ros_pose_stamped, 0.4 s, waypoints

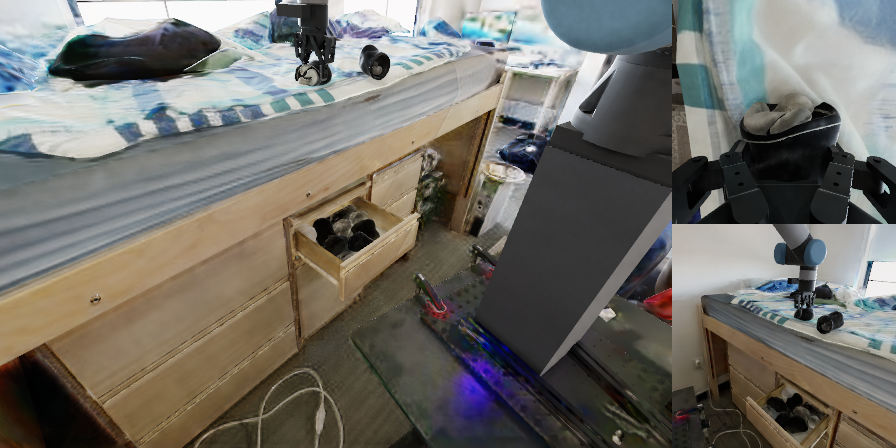R 703 74 -23, 0 0 -100, 97 24 0, 57. Camera -133 539 168, 68 -44 -59, -53 -84 2
pose: {position: {x: 0.7033, y: 0.0745, z: -0.0226}, orientation: {x: 0.616, y: 0.788, z: -0.001, w: 0.000}}
gripper: {position: 0.0573}

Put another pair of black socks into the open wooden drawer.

pose: {position: {x: 0.7022, y: 0.0740, z: -0.0083}, orientation: {x: 0.616, y: 0.788, z: -0.001, w: -0.004}}
gripper: {position: 0.0170}
